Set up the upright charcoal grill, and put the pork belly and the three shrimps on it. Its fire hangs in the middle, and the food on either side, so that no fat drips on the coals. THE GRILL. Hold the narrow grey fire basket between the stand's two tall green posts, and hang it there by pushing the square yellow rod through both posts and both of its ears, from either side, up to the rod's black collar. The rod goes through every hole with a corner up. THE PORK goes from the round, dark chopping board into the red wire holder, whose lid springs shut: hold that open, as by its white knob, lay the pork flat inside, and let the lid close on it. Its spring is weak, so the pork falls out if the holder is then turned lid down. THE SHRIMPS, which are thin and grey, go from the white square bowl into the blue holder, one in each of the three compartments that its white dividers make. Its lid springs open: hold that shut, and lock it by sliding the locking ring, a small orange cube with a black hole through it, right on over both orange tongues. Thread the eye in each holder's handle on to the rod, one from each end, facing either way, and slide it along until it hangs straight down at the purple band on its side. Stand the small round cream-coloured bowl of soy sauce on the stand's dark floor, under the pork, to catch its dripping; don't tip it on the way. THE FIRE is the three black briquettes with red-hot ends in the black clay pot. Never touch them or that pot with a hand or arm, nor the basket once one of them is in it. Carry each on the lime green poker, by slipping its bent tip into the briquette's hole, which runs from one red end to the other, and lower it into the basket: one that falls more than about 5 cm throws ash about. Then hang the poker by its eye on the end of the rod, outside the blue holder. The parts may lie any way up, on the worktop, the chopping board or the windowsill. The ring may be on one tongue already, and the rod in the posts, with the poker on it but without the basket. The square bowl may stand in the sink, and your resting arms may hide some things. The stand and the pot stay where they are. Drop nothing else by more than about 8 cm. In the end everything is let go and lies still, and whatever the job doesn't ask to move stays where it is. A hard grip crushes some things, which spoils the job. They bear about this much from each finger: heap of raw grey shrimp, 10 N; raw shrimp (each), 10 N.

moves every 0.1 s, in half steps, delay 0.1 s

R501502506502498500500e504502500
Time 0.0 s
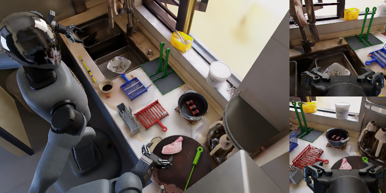C558 R524740330548558566581499442103e401712260 L406743519580558514518498402103e288713440

R498510522504492500500e514512499
R496520545508482499500e530522497
R493530567510474499500e546532497
R488538584510468501500e560538498
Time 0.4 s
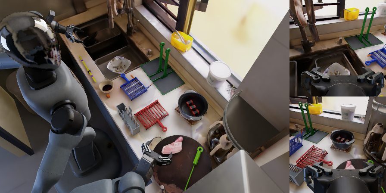C558 R523743337542555572586500449103e405715259 L406743519580558514518498402103e288713440

R480542597512460499500e572540499
R470548604510454497500e581538502
R458556601506450499500e589534503
R447558596504446498500e593528507
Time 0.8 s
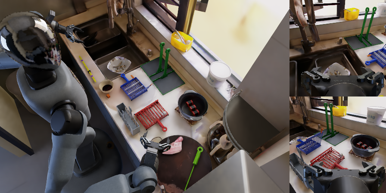C558 R518752356519549585597502477103e419722259 L406743519580558514518498402103e288713440

R442562582500444496500e593520509
R438568565496444496500e592512511
R438568542492448497500e588504511
R442570522489452495500e578496512
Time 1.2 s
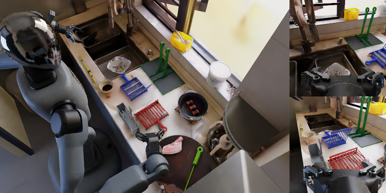C558 R505765372486550585599499517103e438725261 L406743519580558514518498402103e288713440

R448566505487454495500e571490511
R459558490485460495500e563488510
R470548481487468495500e549486509
R478536482490476497500e535488507
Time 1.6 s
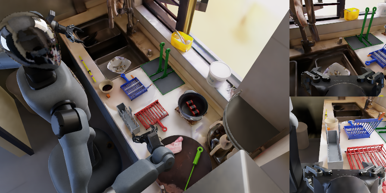C558 R495777372463558572589498546103e451724263 L406743519580558514518498402103e288713440

R489522487492486499500e522492504
R497508494e510496503
R500504496
hold
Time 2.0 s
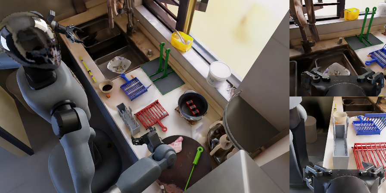C558 R492781370458562566584500554103e455722264 L406743519580558514518498402103e288713440

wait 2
R494508505500500502489 L499510494503506506500
R489514511500500502489 L501520486505514512500
R482522522500500500474e521466494 L501542470510530523500e492422541
R477526528500498500480e527460493 L500562460515542533500e494402559
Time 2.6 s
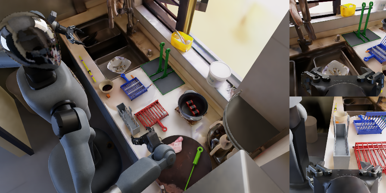C558 R491783372458561567584500554092e455722264 L406746517578562510511502401103e288709443

R472528523500496502487 L497576452516548539489
R479524526 L497574450516548539489
R486516522e512492503 L499570452516546537466
R489508515e514482499 L501566452516544535472
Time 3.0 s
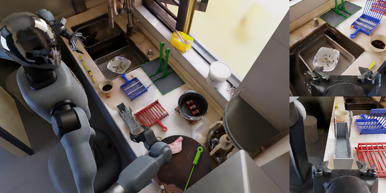C558 R487788376457561566584500555076e459719264 L406761508559580496476513404091e289694457

R497504506 L501564452516544535460e534464579
R498500504 L503562449514544535470
R500498502500502500460 L501566450514546537469
R500498502500502500460e508484497 L501570448516550539482
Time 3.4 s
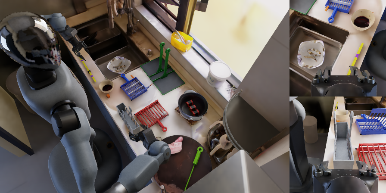C558 R486789378456561566584500555072e461717264 L405774500535593491444513418046e297688473

R500498500500500500460e510482499 L501570446516550539491e578512601
R498500498500498500460 L501568446516548537500e590524599
R500500500500500500460 L502550460511534525500
R500500502500500500460 L501532472506522516500
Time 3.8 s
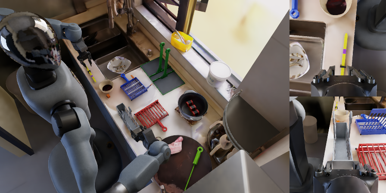C558 R486789378456561566584500555050e461716264 L406788491507600496419504442032e312689492

L497516488501510508500
Re506488499 L497504492
Re506488497
hold
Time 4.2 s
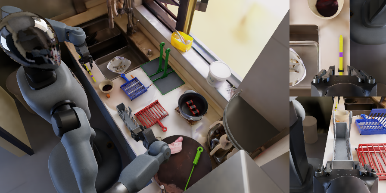C558 R486789378456561566584500555050e462715264 L406791488502600497415500448032e318689497

hold
hold
L500514498
L500528500
L498542498
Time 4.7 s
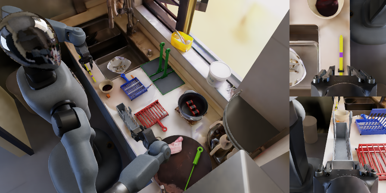C558 R486789378456561566584500555050e462715264 L406792488502600497415500448032e318689498

L498548498
L498538496
L498526498
L500512500
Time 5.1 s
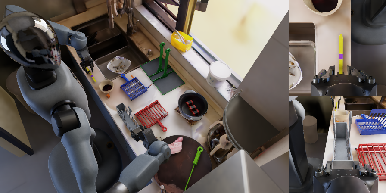C558 R486789378456561566584500555050e462714264 L405800488502600497415500448032e321690500

L498504500
L500502500502498500467
L500502500502498500467
L500500498500500500477
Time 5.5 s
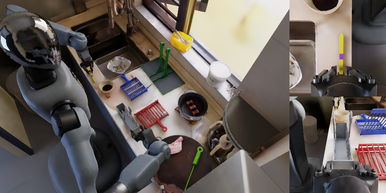C558 R486789378456561566584500555050e462714264 L405801488502600498415500447016e321690500

L500500498500502500491
L500500498500500500491
L500500500500500500491
hold
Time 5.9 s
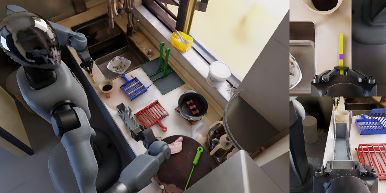C558 R486789378456561566584500555050e462714264 L405801488502600498415500448010e322690500

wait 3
L506482503
L511464507
R500484500 L540454522511520505491
R500466500 L562454532519540510491
R495436513500504502490 L584458540525556512491
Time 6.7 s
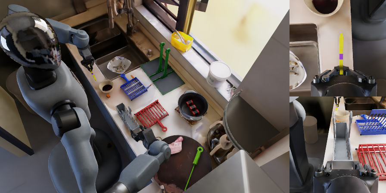C558 R486787378456561566584501555050e463713263 L409794490497600502410498456010e327690503

R488418525500506504490 L589464545527562513491
R468416564499510510490 L591466545529564513491e629480545
R451422593500516516490 L587464546530562515491e624462534
R438422607500516518490 L577460550532562517491
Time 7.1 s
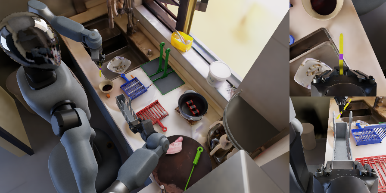C558 R483773386458559569588507547050e464708263 L426787499493597523400493499010e350690513

R439422609500516520490e528532523 L577460550530564515491
R445420610502516518490 L569460547528564515491
R447420612504518518490 L567458548530564515491e562440498
R462430604503520514490 L557460543527556513491e550432495
